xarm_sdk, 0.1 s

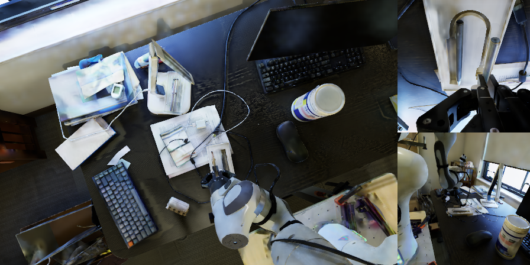R 418 296 60, 49 -12 -87, 20 98 -2, 10. Camera 498 333 1048, 8 -3 -100, -39 -92 0
arm.set_servo_cartesian([417.9, 296.4, 60.3, -178.7, 30.0, 169.1])
arm.set_gripper_position(93)

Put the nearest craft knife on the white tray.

arm.set_servo_cartesian([408.9, 291.6, 55.0, -180.0, 30.1, 168.5])
arm.set_gripper_position(4)
